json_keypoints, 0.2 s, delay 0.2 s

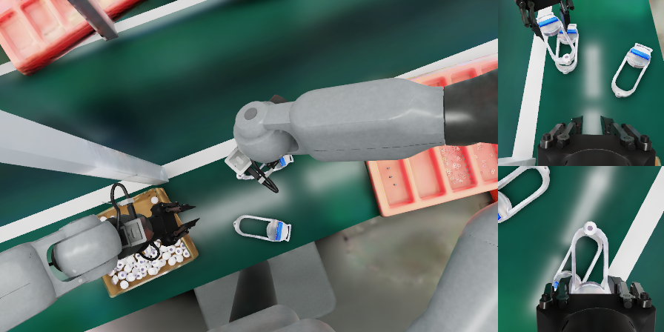R 383 -162 63, 1 -1 -100, 89 46 0, 55. L 298 40 103, 1 -48 -88, -100 0 -1, 29. Camera 280 -111 871, 10 -2 -99, -35 -94 -2
{"right": {"points": [381.4, -160.8, 183.4, 349.4, -179.1, 63.2, 415.8, -144.7, 63.5]}, "left": {"points": [297.4, 97.1, 208.3, 273.9, 39.4, 102.9, 322.8, 39.6, 103.2]}}

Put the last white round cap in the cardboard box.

{"right": {"points": [290.6, -199.7, 171.9, 273.5, -200.4, 52.0, 307.1, -198.6, 51.9]}, "left": {"points": [286.4, 9.4, 182.1, 262.3, -59.5, 83.7, 311.7, -59.4, 84.0]}}
